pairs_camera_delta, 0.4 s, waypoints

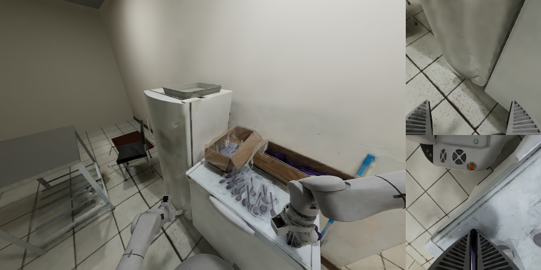R 378 454 482, 22 87 44, -12 -43 90, 9. L -209 516 765, -1 48 88, 100 0 0, 119. Base. Camera 663, 1 -86 -52

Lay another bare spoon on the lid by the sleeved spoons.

R: position x=-1 y=+3 z=+5 rotation rx=+0.3 ry=-0.4 rz=-0.1 grip=+13 | L: position x=+0 y=+0 z=+0 grip=+1 | base forward=+0 left=+0 turn_left=+0.0
